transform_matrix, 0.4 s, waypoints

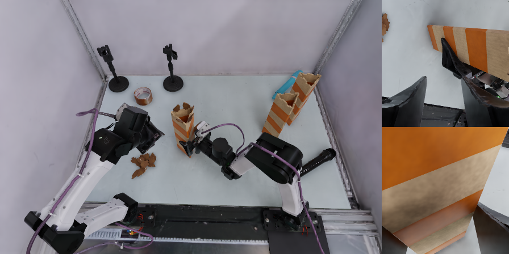R 313 89 99, 65 76 -3, 76 -65 0, 73. L 220 189 249, 65 -12 -75, 46 -72 52, 44. Camera -184 21 963, 53 6 -85, 4 -100 -4
right matrix: 0.018 0.758 0.652 0.313 0.024 -0.652 0.758 0.089 1.000 0.002 -0.030 0.099; gripper: 0.073
left matrix: 0.598 0.463 0.654 0.220 0.688 -0.715 -0.123 0.189 0.411 0.524 -0.746 0.249; gripper: 0.044

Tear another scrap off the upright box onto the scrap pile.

right matrix: 0.042 0.753 0.657 0.313 0.058 -0.658 0.751 0.087 0.997 0.007 -0.072 0.088; gripper: 0.067
left matrix: 0.452 0.619 0.642 0.222 0.822 -0.568 -0.032 0.135 0.345 0.543 -0.766 0.342
